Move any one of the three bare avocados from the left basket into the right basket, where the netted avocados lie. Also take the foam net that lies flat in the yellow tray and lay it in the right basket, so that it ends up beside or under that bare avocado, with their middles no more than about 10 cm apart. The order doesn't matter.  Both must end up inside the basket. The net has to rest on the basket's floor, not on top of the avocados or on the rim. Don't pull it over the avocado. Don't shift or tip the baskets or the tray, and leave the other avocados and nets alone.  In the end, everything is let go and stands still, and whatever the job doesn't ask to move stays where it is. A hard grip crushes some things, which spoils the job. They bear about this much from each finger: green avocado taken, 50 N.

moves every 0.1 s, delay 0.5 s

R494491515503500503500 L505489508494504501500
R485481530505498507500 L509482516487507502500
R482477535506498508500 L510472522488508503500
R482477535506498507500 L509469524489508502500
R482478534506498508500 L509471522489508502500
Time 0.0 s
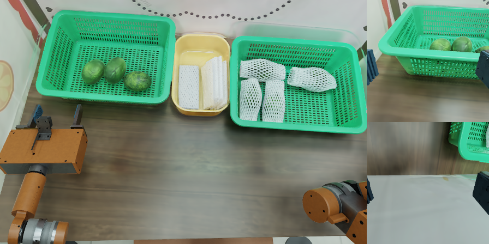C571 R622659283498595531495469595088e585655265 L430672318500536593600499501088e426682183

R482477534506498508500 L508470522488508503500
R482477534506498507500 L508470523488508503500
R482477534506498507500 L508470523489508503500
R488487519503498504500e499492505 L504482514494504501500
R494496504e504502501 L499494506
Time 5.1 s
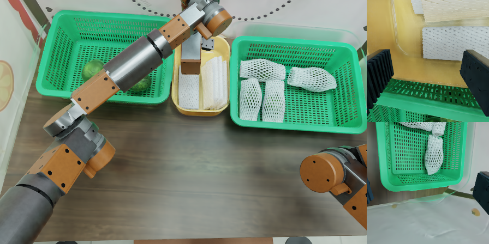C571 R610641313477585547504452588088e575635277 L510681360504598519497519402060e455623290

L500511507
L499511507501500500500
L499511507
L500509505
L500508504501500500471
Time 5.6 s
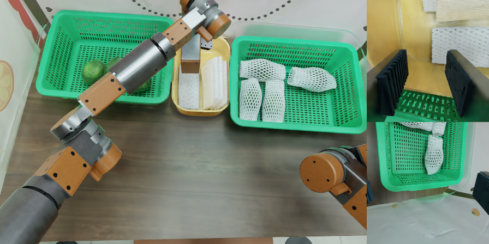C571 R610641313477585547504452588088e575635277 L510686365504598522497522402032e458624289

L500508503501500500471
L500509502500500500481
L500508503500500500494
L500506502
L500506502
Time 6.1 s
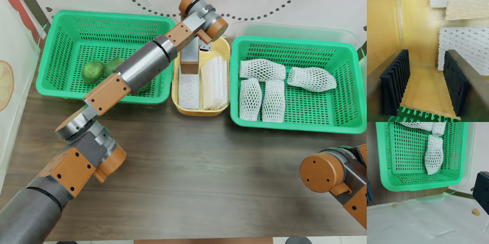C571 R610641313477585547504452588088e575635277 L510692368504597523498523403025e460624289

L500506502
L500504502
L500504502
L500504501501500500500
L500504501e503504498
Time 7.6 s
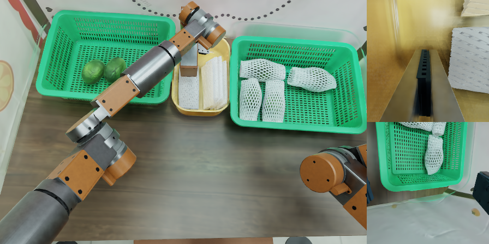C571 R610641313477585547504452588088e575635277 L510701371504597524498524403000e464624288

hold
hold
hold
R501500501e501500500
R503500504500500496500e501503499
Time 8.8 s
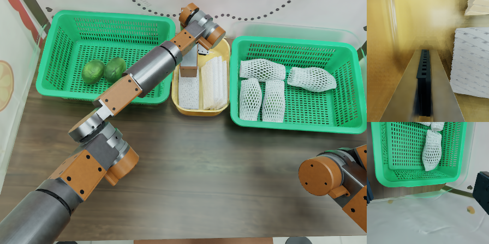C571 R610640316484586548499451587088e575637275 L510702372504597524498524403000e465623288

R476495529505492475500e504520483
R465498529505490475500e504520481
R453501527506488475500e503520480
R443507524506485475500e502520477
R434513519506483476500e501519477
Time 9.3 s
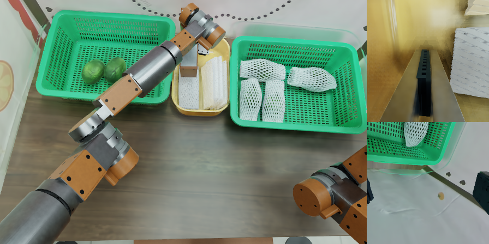C571 R609636329513583554474451583088e577646269 L510702372504597524498524403000e465623288

R426520512507482478500e501518476
R422528504506481480500e501517475
R420533496504480482500e500515476
R420537489504480484500e500513477
R424540482504481486500e500513477
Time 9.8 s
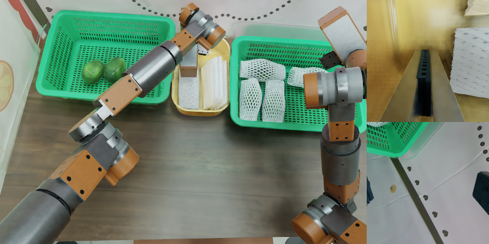C571 R584636344534563570435462566088e579656259 L510702372504597524498524403000e465623288

R431542476502482488500e500511478
R438540473501483490500e500509480
R449536474501485492500e501508483
R461530477501488494500e501506486
R473523482501492496500e500504490
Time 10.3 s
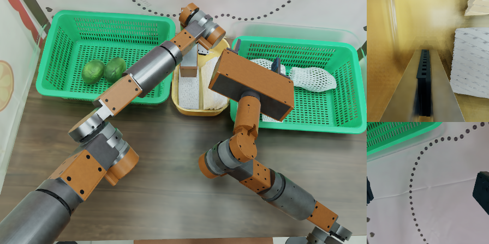C571 R541651342523543587407483533088e579665246 L510702372504597524498524403000e465623288

R484513489500496497500e499502495
R495505496e499500498
hold
hold
hold
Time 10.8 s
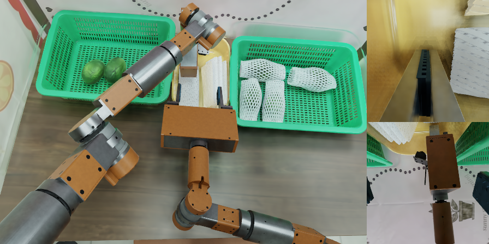C571 R513669329504537593400498505088e579669237 L510702372504597524498524403000e465623288

hold
L500502500
L500504500
L500504500
hold
L500502500
L500503500
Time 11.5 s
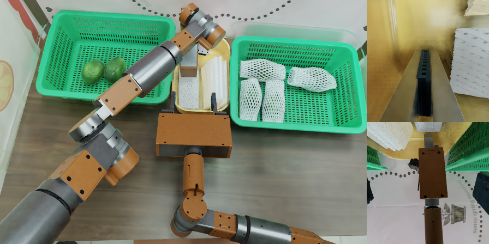C571 R510672327503537593400500503088e579669236 L510703372504597524498524403000e465623288

L500503500
L500503500
L500504500
L500502500
hold
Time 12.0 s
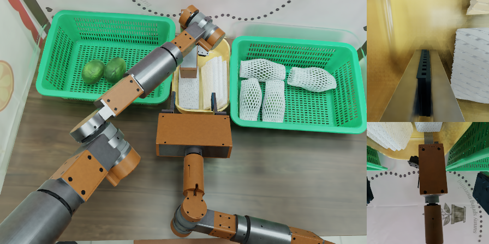C571 R510672327503537593400500503088e579669236 L510704372504597524498524403000e466623287

hold
hold
hold
L500499500
L500498499
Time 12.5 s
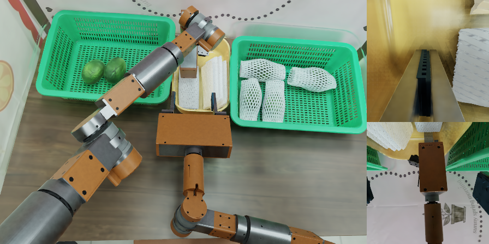C571 R510672327503537593400500503088e579669236 L510705372504597525498525403000e467622287

L500499494498500500500
L500500491496500500500
L501500490495500500500
L501500489495500501500
L501499489496500501500
L501499489496500500500
L500495493497500500500
L500489497498500500500
L500484498
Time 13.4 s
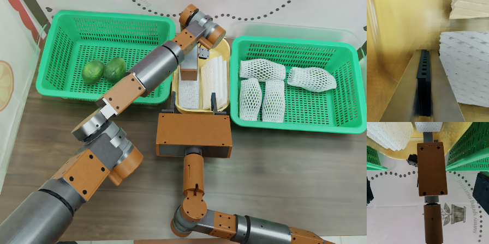C571 R510672327503537593400500503088e579669236 L510705369504598519498519402000e467622287

L500481499
L500479496499500500500
L500476493
L500476490499500500500
L500477487
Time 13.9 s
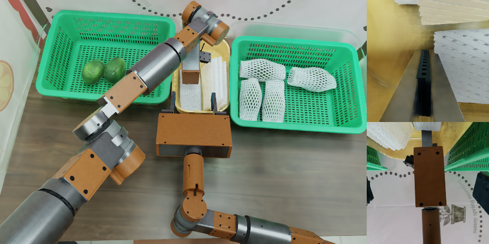C571 R510672327503537593400500503088e579669236 L511702364504599512498512401000e468621288

L500478485499500500500
L500479484498500500500
L499481482
L499481482498500500500
L499483480
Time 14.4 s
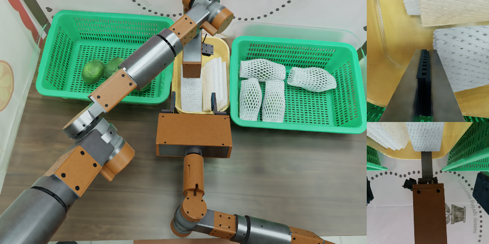C571 R510672327503537593400500503088e579669236 L511689360503599511497511401000e463622289

L499483479499500500500
L500490486
L500497494
L500498496499500500500
L500498497
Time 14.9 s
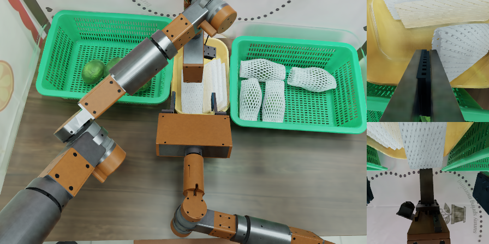C571 R510672327503537593400500503088e579669236 L511678350503600507497507400000e459626288

L500498497
L500498496
L500498496
L500498497
L499498497
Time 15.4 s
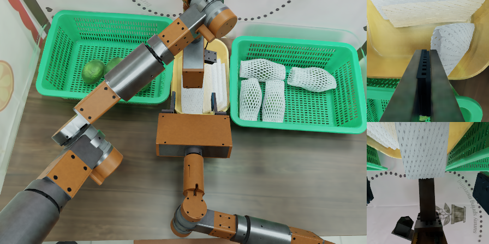C571 R510672327503537593400500503088e579669236 L510675344503600506498506400000e457628288

L500498496
L500499496
L499499497499500500500
L500498497
L500498498
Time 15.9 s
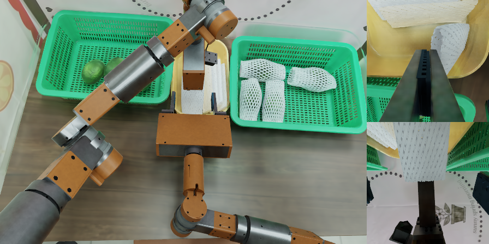C571 R510672327503537593400500503088e579669236 L511673343503600505498505400000e457629287

hold
hold
hold
hold
R500503505500500500495
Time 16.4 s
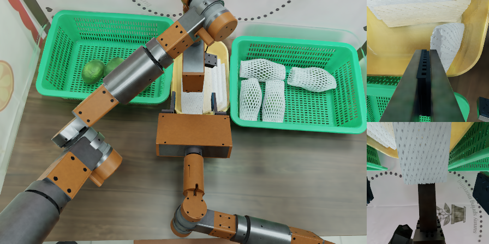C571 R510672327503537593400500503088e579669236 L510673341503600504498505400000e456629287

R500505510500500500495
R501505511
R501504510
R500503509
R500503508e505497512
R500503506e506497511
R501501507501500500495
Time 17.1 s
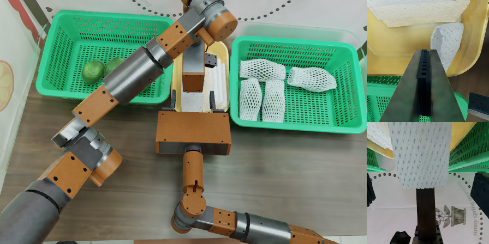C571 R510673330503538593400500503084e579669237 L510673341503600504498505400000e456629287

R500502506501500500495
R500503506
R501502505
R501501504
R500502504
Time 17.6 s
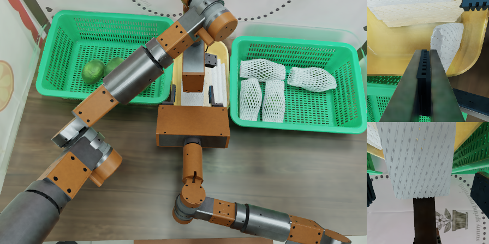C571 R510675334502538593400500503083e580667241 L510673341503600504498505400000e456629287

R500502504e504497508
R500501503e504497509
R500500504
R500501503
R501501502
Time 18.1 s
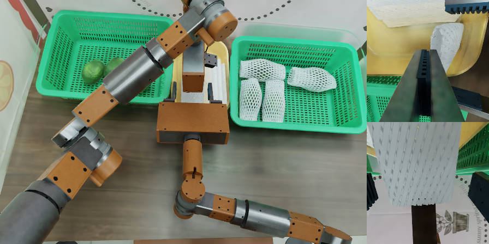C571 R510676336502537593400500503080e580667243 L510673341503600504498505400000e456629287

R500501502
R500501503
R500501502
R500501502
R500501502e504498507
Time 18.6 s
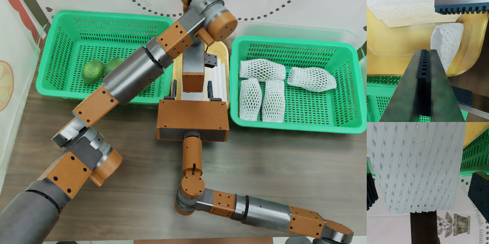C571 R510677338502537593400500503080e581666245 L510673341503600504498505400000e456629287

R500501502e504498508
R500500503
R501501502
R501501502
R500500502
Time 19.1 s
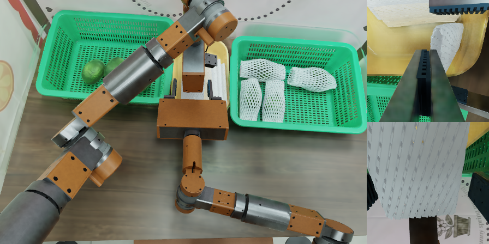C571 R510678339502537593400500503080e581666246 L510673341503600504498505400000e456629287

R500500501500500500495
R500500500500500500495
R500500500500500500495
R500500500500500501495
R500500500500500501495
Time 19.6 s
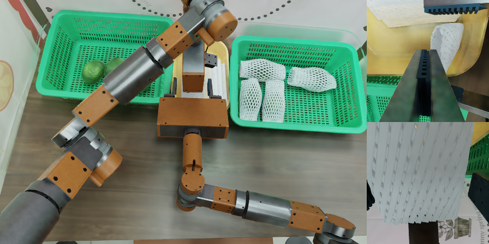C571 R510678340502537593400500503080e582665248 L510673341503600504498505400000e456629287

R500500500500500500495
R500500500500500500495
R500500500500500500495
R500500500500500500495
R500500500500500500495
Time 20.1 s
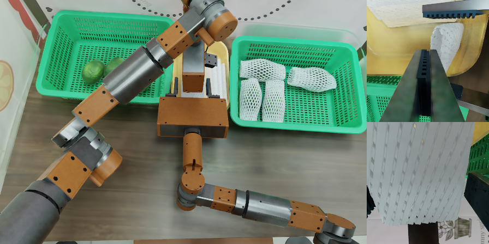C571 R510678341502537593400500503072e582665248 L510673341503600504498505400000e456629287

R500500500500500500495
R500500500500500500495
R500500500500500500495
R500500500500500500495
R500500500500500500495
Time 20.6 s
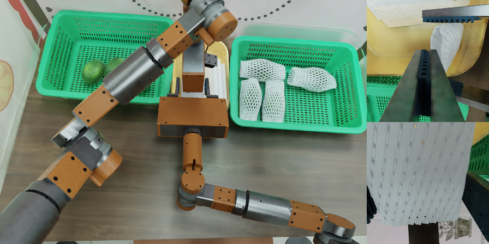C571 R510678341502537593400500503064e582665248 L510673341503600504498505400000e456629287

R500500500500500500495
R500500500500500500495
R500500500500500500495
R500500500500500500495
R500500500500500500507
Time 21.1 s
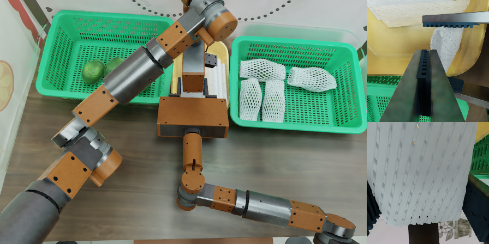C571 R510678341502537593400500503056e582665248 L510673341503600504498505400000e456629287

hold
hold
hold
L499491506
L498480512
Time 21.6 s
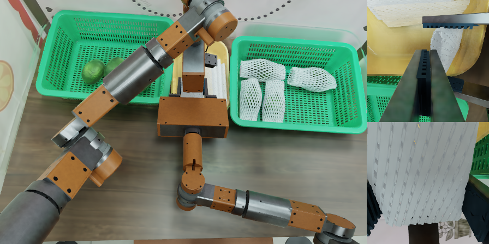C571 R510678341502537593400500503055e582665248 L510673341503600504498505400000e456629287

L496471512
L494466510
L491464509501500500540
L488464507501500500540
L493480504500500500540
L498495502500500499540
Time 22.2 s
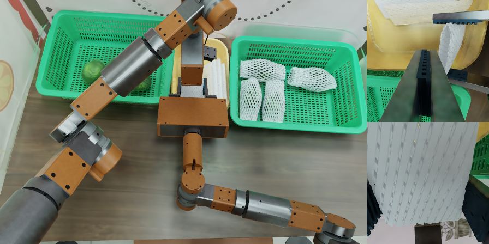C571 R510678341502537593400500503056e582665248 L509668343503600504498504400000e457625289

L500500500500501500540
L501500500500501500537
L500500500500500500524
L500500500500500500512
hold
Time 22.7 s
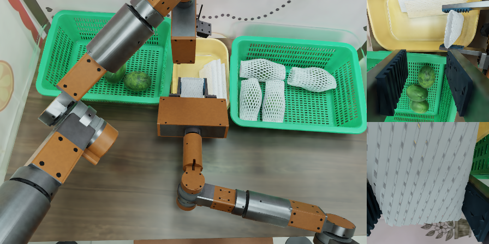C571 R510678341502537593400500503055e582665248 L505652346503600504498504400039e456615293

hold
L497503502e499499501
L488510506497500501500e495496502
L477519511493500503500e492491504
L467524515492499503500e489487506
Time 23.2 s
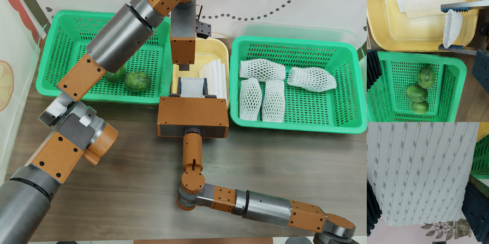C571 R510678341502537593400500503055e582665248 L505653346503600504497504400082e455615293

L458527515491498503500e486486506
L453527513490497502500e485485506
L452525511491496501500e486485505
L455521508493495500500e486487504
L464515505495496500500e489490503
L478508503497497500500e494494502
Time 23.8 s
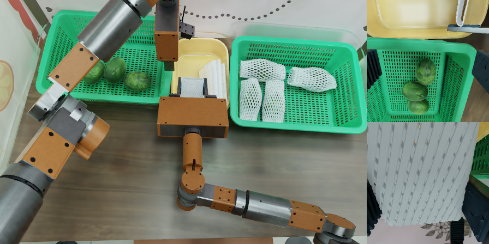C571 R510678341502537593400500503055e582665248 L494662351500600493498493400082e452612294

L492503501e498498501
hold
hold
hold
hold
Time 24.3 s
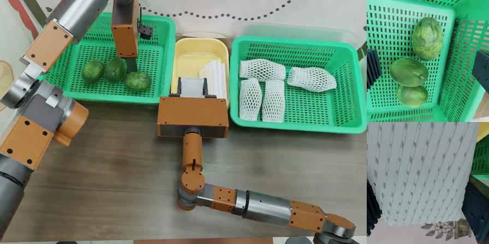C571 R510678341502537593400500503055e582665248 L471674355500598480505480402082e445605297

R500491501
R500483502
R500475502
R500471501
R500467500
R502464499
R503461497e499489515
